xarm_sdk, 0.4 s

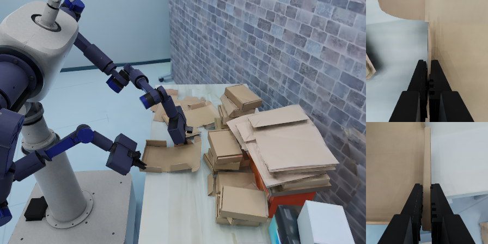R 324 -136 39, 72 -3 -70, -16 -98 -12, 6. L 510 -22 66, 31 3 -95, -14 -99 -8, 2. Camera 441 -903 867, 5 79 -62, 100 -7 0
right.set_servo_cartesian([324.0, -136.2, 39.5, -169.9, -44.9, -16.2])
right.set_gripper_position(60)
left.set_servo_cartesian([509.9, -22.5, 65.9, -175.2, -17.8, -9.3])
left.set_gripper_position(16)

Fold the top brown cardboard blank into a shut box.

right.set_servo_cartesian([322.1, -133.6, 39.6, -170.1, -44.7, -15.7])
right.set_gripper_position(0)
left.set_servo_cartesian([471.4, -14.6, 95.7, -175.3, -44.6, -9.0])
left.set_gripper_position(0)
